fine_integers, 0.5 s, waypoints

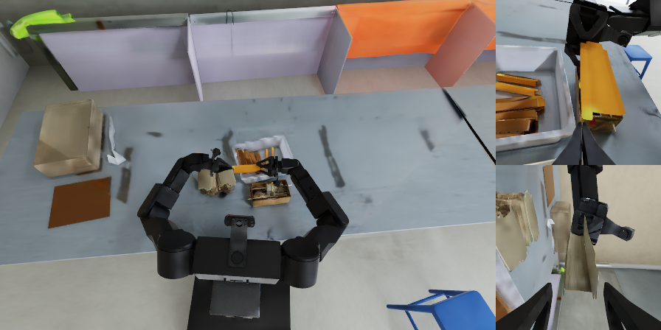R 482 -57 217, -5 100 -1, -4 0 100, 46. L 467 82 215, 6 -94 -32, -98 -13 17, 0. Camera -170 -38 1333, 51 3 -86, 6 -100 1
48209,-5685,21705,1004,-22232,-22128,4612,46736,8234,21548,16016,-12419,9618,32

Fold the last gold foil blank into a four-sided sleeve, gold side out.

47017,-7801,21679,-2674,-23606,-23320,4636,46736,8234,21548,16001,-12403,9637,0
